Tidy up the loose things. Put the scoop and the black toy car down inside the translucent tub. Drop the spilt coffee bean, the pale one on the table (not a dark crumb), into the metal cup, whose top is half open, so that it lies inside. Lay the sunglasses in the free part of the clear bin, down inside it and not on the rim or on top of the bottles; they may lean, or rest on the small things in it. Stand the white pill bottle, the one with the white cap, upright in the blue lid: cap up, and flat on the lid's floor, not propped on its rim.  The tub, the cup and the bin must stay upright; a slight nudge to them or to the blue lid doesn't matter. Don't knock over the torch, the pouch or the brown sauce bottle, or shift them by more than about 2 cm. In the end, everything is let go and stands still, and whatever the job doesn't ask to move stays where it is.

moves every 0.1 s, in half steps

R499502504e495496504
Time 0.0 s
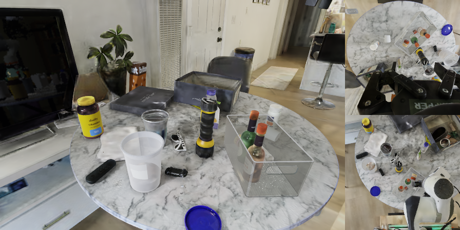C527 R584501384485598511424496435088e668432282

R496510518e484486514
R492522539497500499500e464472531
R489538567e442454553
R487558595494500496500e417440578
R489576620494498494500e394430605
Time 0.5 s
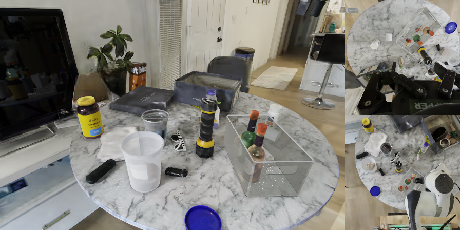C527 R583507391486598511424497436088e662427287

R494596639492498494500e376430634
R501616654489498493500e366436661
R512638663489500493500e363450685
R523658665489500493500e367470702
R537676661489500493500e375492714
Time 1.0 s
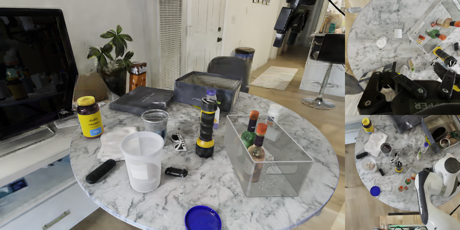C527 R586530415491599508423498436088e642419312

R552688649489500491500e387516719
R564696635491500491500e403538714
R573694617491500492500e418556704
R575688599493500492500e436568686
R575670580494500494500e453574663
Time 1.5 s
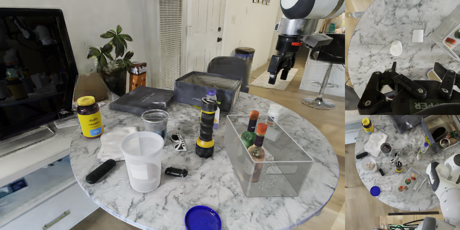C527 R600565433498600502422500437088e627424345

R566646564496500495500e468572637
R552616548497500497500e479562606
R532576538e488546571
R514540529e495528542
R500512525
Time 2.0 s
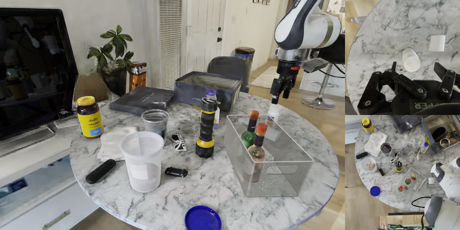C527 R609584438502600499422501438088e623433362

R496498520
R495494516
R496494514
R496496512
R497496509
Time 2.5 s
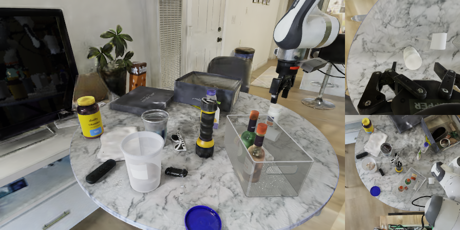C527 R609584440501600500422500437088e623433363

R498498507
hold
hold
hold
hold
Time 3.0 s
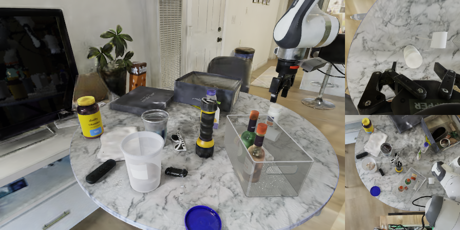C527 R609583441500600500422500437088e623434363

R499530498500500500486
R500550500500500500486
R500566500500498500488
R501568502
R499556504
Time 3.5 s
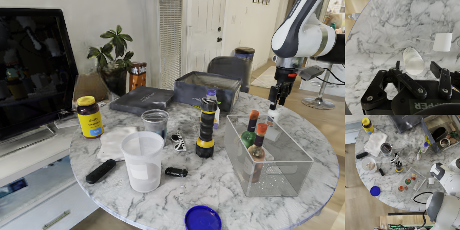C527 R609592440500600500423500437074e622437368

R499544504
R500532506
R499526504
R499522504
R499516504
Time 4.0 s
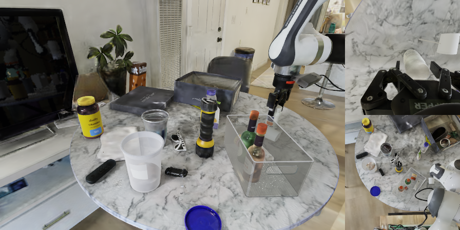C527 R609598440500600500423500437074e621441372

R499516504
R499518504
R499516503
R501512502
R501508502
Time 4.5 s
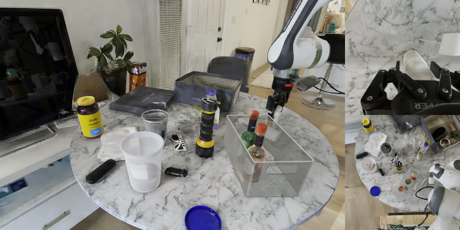C527 R609600440500600500423500437074e620443374

R501502502
hold
R499500503500500500460
R501498502500500500460
R501500502500500500460
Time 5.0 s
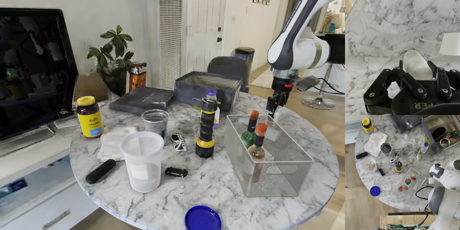C527 R609601441500600500423500437056e620444374

R500500500500500500460
R500500500500500500460
R500500500499500498460
R500500500499500498460
R494458494499500498460
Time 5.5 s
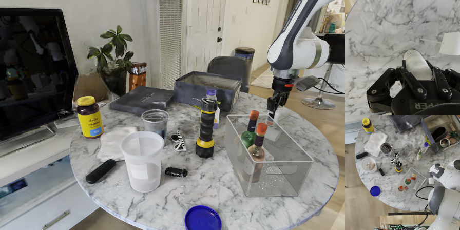C527 R609601441500600500423500437048e620443373

R487414487
R468382466499498498490
R453358446499496498490
R437354420499494498490
R458390423
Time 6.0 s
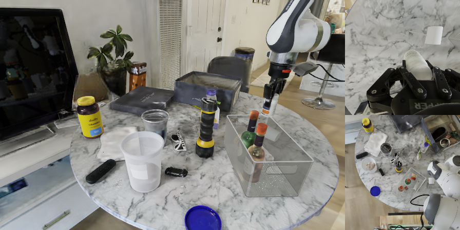C527 R599584438498600501425499434048e620434363

R458400413498494494490
R457408409498494494490
R444404403498492494490
R434398396499490496490
R428396391501488496490
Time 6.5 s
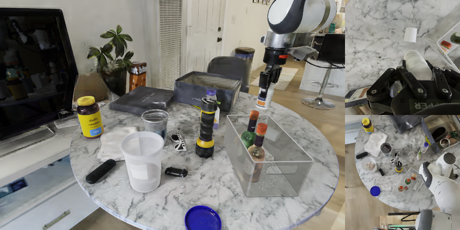C527 R586570426498600499430498428048e622426348

R435406395501488496490
R444418403501490496490
R459432415501492496490
R463440420501492496490
R461446422503490495490
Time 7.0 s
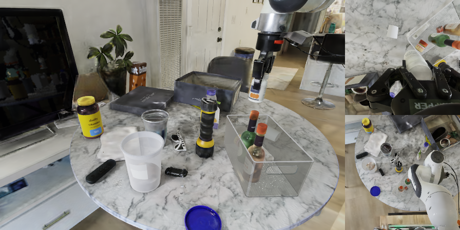C527 R573558413498600499437498422048e625421335

R461448422502490493490
R458452419502490493490
R458452417503492495490
R460456418503492495490
R460460417503492495490
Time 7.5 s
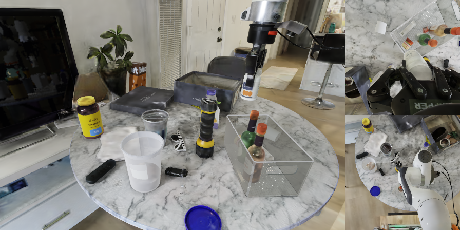C527 R561551401498600499444498417048e627419327

R459466415503490495490
R459470415503490495490
R458480413503490495490
R458486413503492495490
R461492414503492497490
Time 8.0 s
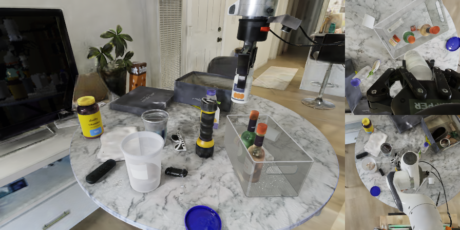C527 R549548387499600499453499412048e627419323

R463502415501492497490
R465510415501492497490
R464516417501492497490
R462526418501492497490
R458536419502492499490
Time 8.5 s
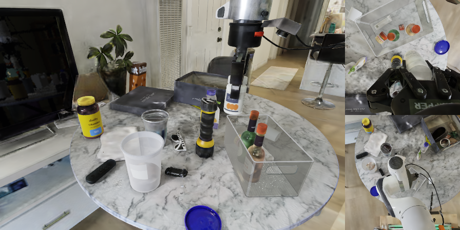C527 R540550372500600499461499408048e625419322

R460544423502494499490
R463552426504494499490
R465556427504494499490
R469556432504492499490
R470560434504492499490
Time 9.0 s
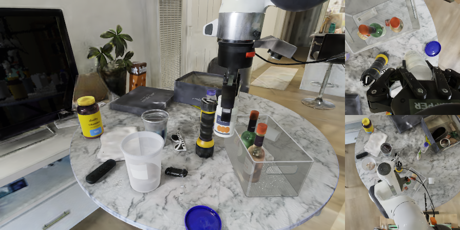C527 R532559358500600498468498405048e618421325

R472564435504492499490
R473564437506492498490
R470566436504492499490
R470568434504494499490
R468566437504494499490
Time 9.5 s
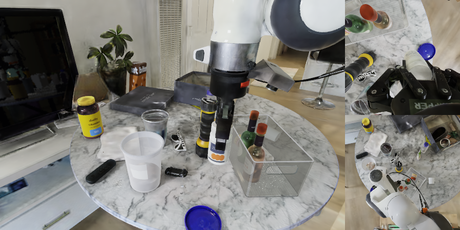C527 R528571346500600499475499403048e609424330

R466568437504494499490
R466570437502494499490
R465572440
R469578445502496499490
R472578453
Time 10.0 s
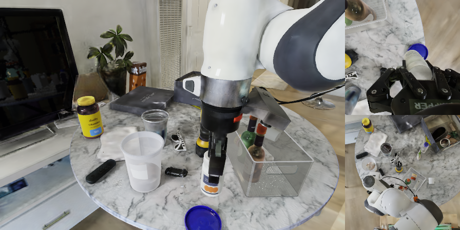C527 R522583334500600498480498402048e598430334

R476574460504498501490
R481562468
R484552478
R487544487
R489536493
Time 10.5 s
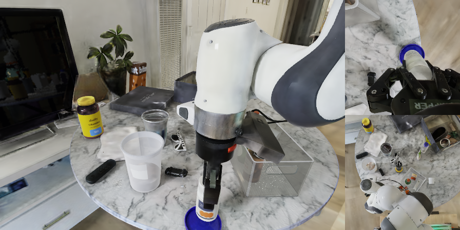C527 R520594328500600497482497402048e589437336

R492530496
R494526496
R495522497
R497516497
R497516499
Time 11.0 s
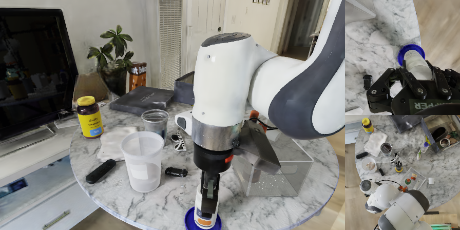C527 R519598327500600497482497402048e585440336

R498518501
R499516503
R499512503
R499506503
hold
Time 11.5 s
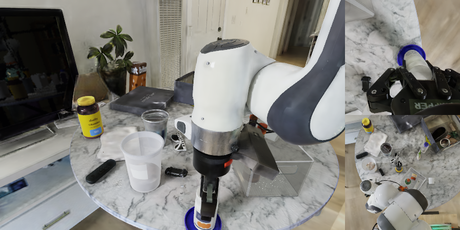C527 R519600326500600498481498402048e583442336

hold
hold
hold
hold
hold
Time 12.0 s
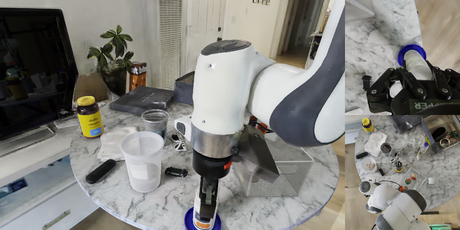C527 R519600326500600500481500402048e583442334

hold
hold
R503500501499498498522
R503498501499498498522
R503498501499498498522
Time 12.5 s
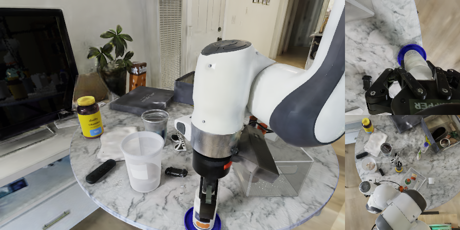C527 R518600326500600500481500402059e583442334

R503498501499498498515
R503498501499498498506
hold
hold
hold
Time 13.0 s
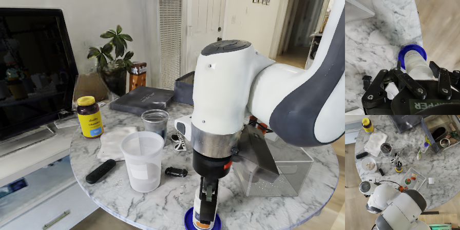C527 R519600327500600500481500402070e583442335

hold
hold
hold
hold
hold
